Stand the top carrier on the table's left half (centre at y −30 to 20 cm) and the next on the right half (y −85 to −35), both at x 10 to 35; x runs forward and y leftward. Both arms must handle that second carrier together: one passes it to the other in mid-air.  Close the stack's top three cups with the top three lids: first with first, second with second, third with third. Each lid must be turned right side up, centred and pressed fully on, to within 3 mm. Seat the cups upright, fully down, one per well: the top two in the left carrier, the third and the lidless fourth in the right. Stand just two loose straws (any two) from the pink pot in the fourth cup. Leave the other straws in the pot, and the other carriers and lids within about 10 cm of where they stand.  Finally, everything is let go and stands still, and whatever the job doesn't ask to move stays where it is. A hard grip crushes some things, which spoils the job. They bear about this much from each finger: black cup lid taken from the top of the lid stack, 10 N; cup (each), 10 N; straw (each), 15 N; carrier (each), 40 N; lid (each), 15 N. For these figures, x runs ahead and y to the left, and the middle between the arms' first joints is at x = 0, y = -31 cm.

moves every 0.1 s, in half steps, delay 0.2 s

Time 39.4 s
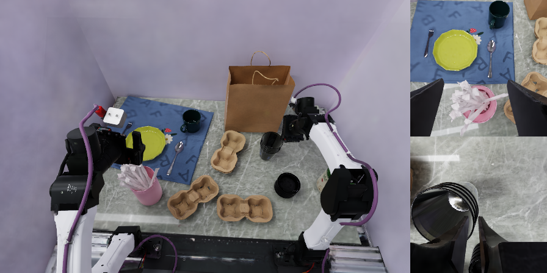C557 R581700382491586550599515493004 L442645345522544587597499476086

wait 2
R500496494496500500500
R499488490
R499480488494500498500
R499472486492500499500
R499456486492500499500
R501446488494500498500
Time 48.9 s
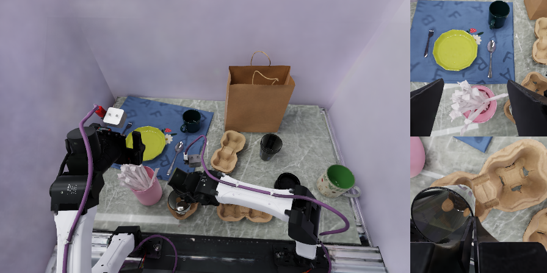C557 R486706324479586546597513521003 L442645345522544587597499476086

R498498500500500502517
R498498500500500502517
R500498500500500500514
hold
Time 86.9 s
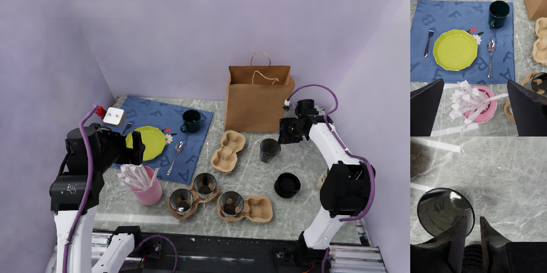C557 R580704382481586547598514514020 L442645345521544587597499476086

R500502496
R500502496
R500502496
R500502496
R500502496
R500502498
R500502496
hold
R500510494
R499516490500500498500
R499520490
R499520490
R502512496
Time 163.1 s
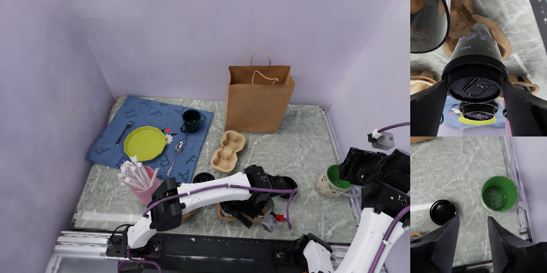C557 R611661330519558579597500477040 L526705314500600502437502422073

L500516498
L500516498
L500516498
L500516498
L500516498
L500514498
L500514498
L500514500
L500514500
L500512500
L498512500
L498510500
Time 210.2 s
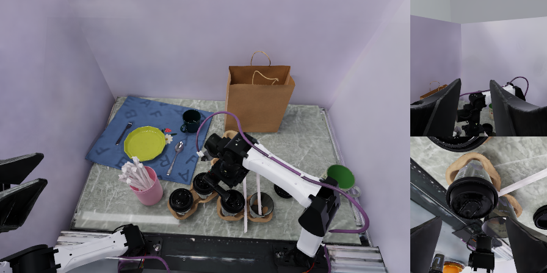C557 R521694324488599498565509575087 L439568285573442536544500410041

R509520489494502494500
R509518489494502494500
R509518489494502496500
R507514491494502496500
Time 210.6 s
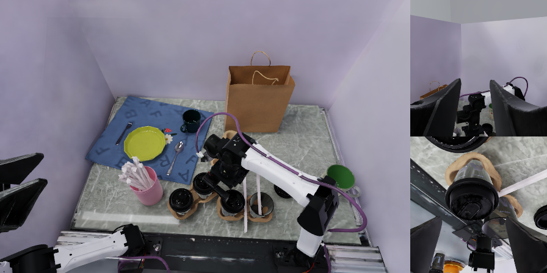C557 R521695323489599497565509575087 L439568285573442536544500410041

R504508494
hold
hold
hold
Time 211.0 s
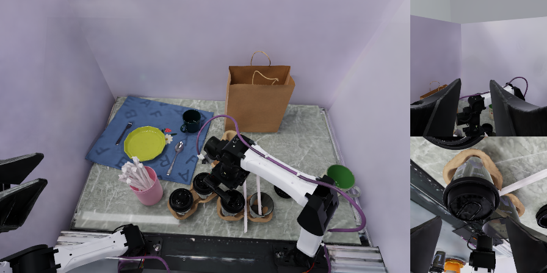C557 R522697323491599496566509575087 L439568285573442536544500410041

R494516498502500506500
R488530499505500512500
R491538493505500512500
R491528491507500513500
R486500495509500515500
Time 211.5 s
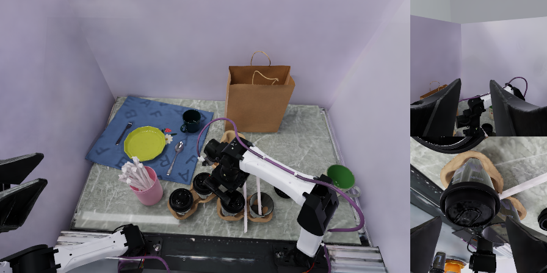C557 R523702322492600494566510574087 L439568285573442536544500410041

R486492495509500515500
R490494497507498511500
R496496494505498508500
R496490494503498508500
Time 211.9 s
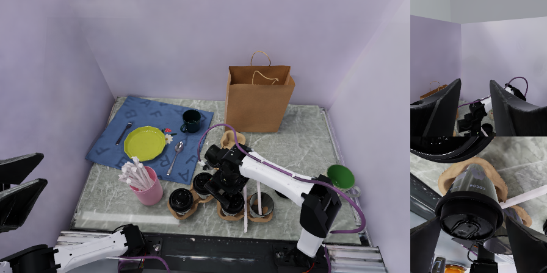C557 R522707321490599495567510574087 L439568285573442536544500410041

R498488498504498506500
R498488500504498506500
R500488500506498506500
R500488500506498504500
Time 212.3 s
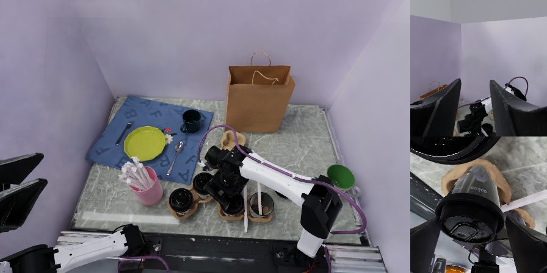C557 R522707320489599494567512574087 L439568285573442536544500410041

R500488500504498504500
R498488502
R498490502
R498492502
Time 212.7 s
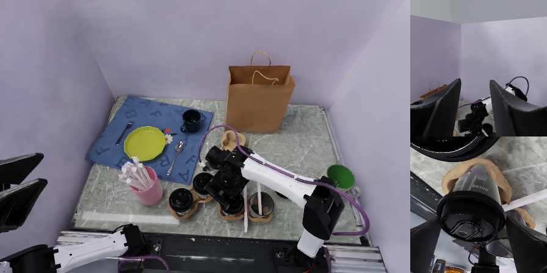C557 R522707320488599495566512574087 L439568285573442536544500410041

R498492502
R498494502502500502483
R498496502502500502483
R498496500502500500486
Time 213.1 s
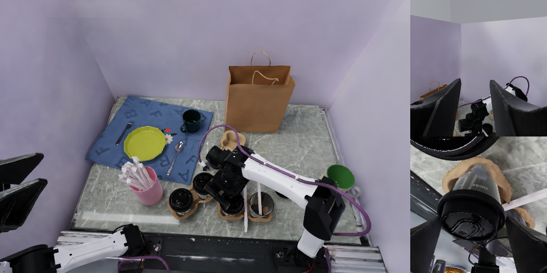C557 R522706320487599496566512574084 L439568285573442536544500410041

R498498500500500500487
R498498500500500500487
R500496502502502496490
R502492500505502492490
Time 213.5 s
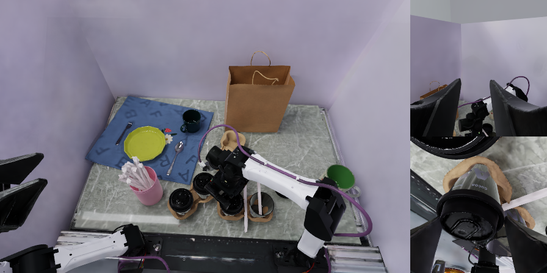C557 R522706320487599496566512574084 L439568285573442536544500410041

R502490500505502490490
R502490496505504488490
R504492496503504486490
R506494496503506486490
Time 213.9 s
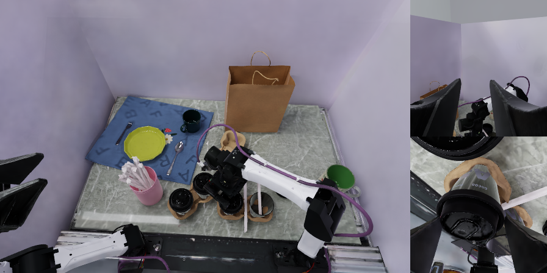C557 R521704320488599500565508576084 L439568285573442536544500410041

R502498494503504486490
R500502494501504486490
R502506494499502488490
R504512498497504488490
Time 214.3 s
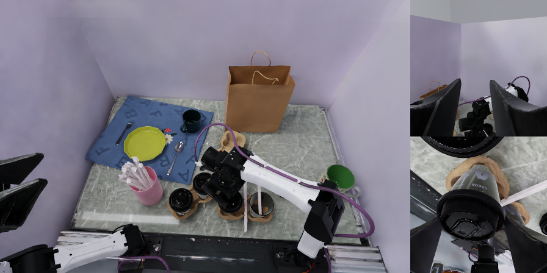C557 R520701320490599504565504576084 L439568285573442536544500410041

R508518497495504488490
R508518499495504488490
R508518497495504490490
R506518498495504490490
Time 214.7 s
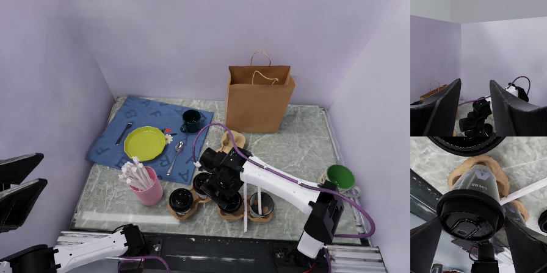C557 R519700319491599505565502576084 L439568285573442536544500410041

R506516498495504492490
R504510498496502494490
R502504500
hold
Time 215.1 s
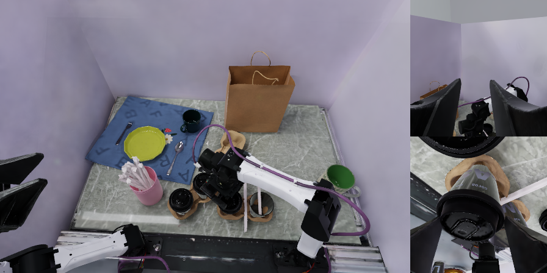C557 R520702319494600504566501575084 L439568285573442536544500410041

hold
hold
R500498500500500500507
hold
hold
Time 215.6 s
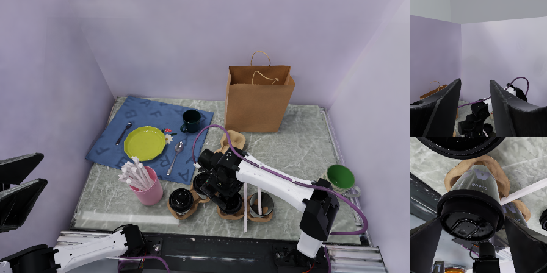C557 R520703319495600503566501575084 L439568285573442536544500410041

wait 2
R500502500496498504500
R500502500491496511500
R502504500489496513500
R506504502487496515500
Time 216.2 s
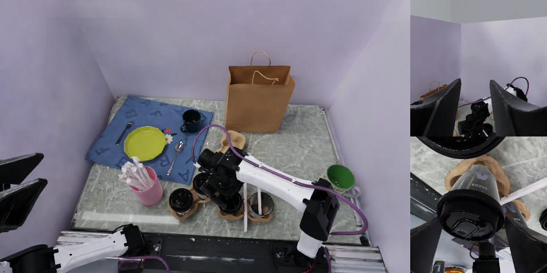C557 R520702319495600503566502575084 L439568285573442536544500410041

R508506501485496515500
R508506499485494515500
R510506499487496515500
R510506501489496515500
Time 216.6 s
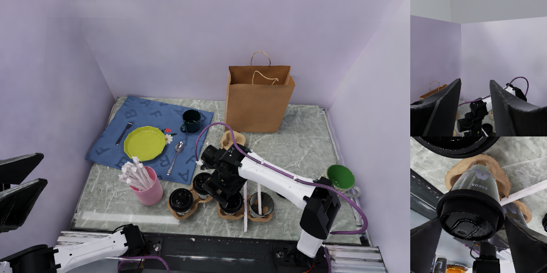C557 R521703320491600498567508574084 L439568285573442536544500410041

R508506499493496513500
R504502498497496510500
R498498496499494510500
R498498494499494510500
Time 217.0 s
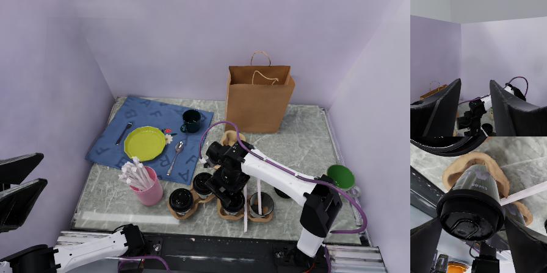C557 R523704321489599493568513572084 L439568285573442536544500410041

R498498494499494510500
R500498496499494508500
R500496496501496508500
R500494500502498506500
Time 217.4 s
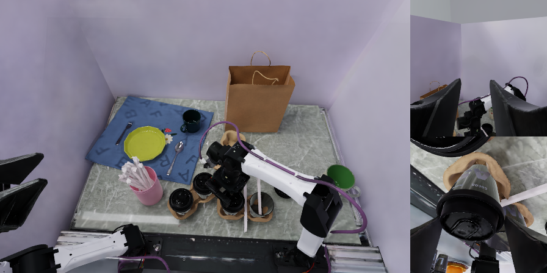C557 R522704321488599492567514573084 L439568285573442536544500410041

R500494500
hold
hold
hold
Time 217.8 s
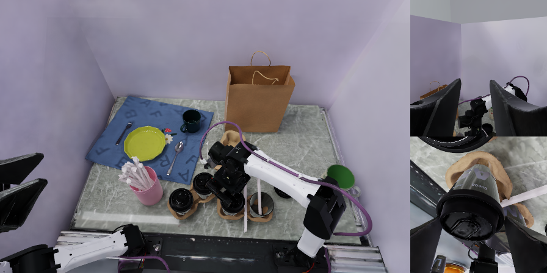C557 R522703320484598492565516574084 L439568285573442536544500410041

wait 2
R500504502
R498506502
R498506502
R498506502
R496510504
R496514504500500500500
R496518504
R498522502
R500520502
R500520500
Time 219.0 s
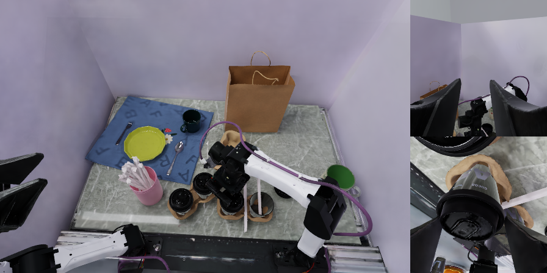C557 R522704321484598493565516574084 L439568285573442536544500410041

R500516500
R500512500
R500506502
R498504502
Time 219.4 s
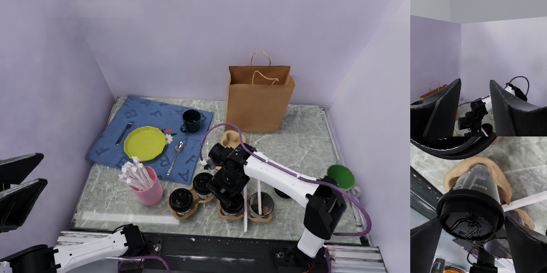C557 R522706320484598493565516574084 L439568285573442536544500410041

R500504500498500498514
R500504500
R500504500
R500504500
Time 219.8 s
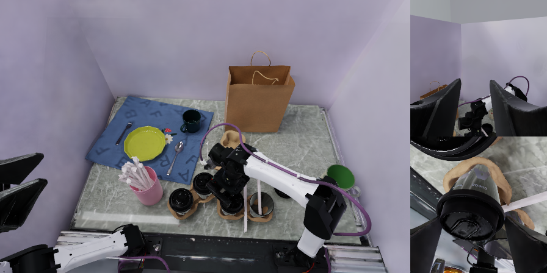C557 R522706321484598493565516574085 L439568285573442536544500410041

R500504500
hold
hold
hold
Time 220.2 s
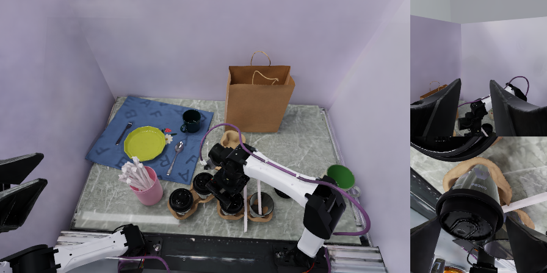C557 R522707321484598492565516574087 L439568285573442536544500410041

R506484498498500498500
R511472493496500496500
R515460493497504492500
R520452494499508490500
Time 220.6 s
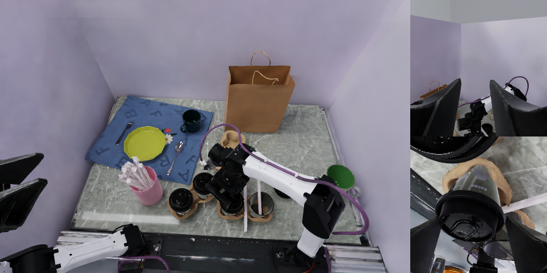C557 R522707321485598492565516574087 L439568285573442536544500410041

R517446507505518486489
R514440521511528481489
R509450533516540475473
R507464540520546470480
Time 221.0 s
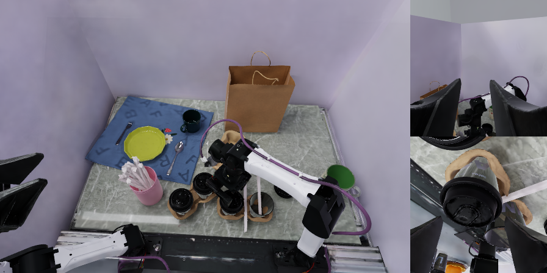C557 R523700321486599493567515573081 L439568285573442536544500410041

R511482541521552466471
R511490541521552466484
R516496545525554466489
R518502549528554468500
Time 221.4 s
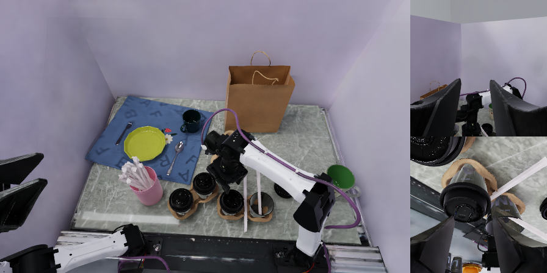C557 R521695328495600503581503559048 L439568285573442536544500410041

R526512550528554470487
R532518552530554470487
R538524553530554470491
R545526557532556469500
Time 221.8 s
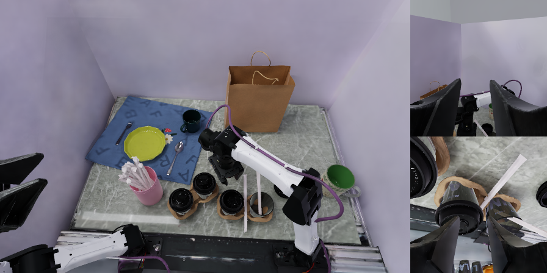C557 R522697335509599511591487539035 L439568285573442536544500410041

R547530562532556469500
R547530564532554469500
R543536557528546472500
R540536547524540474500
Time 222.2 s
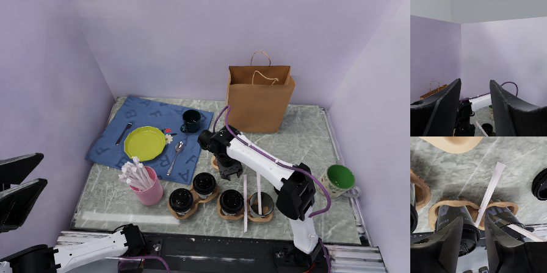C557 R527704343527595516595471512031 L439568285573442536544500410041

R535528535520530478500
R532522522517520483500
R529520510513514485500
R528520500509508487500
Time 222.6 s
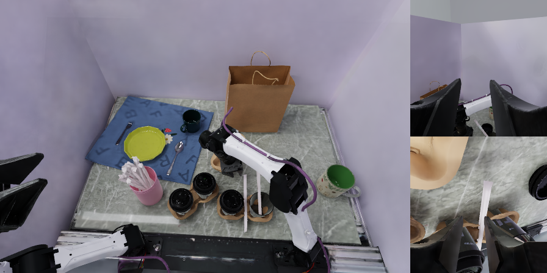C557 R531710347537592516593463498031 L439568285573442536544500410041

R526516498507506487500
R522512500509506489500
R520506502509506491500
R522508500509506489500
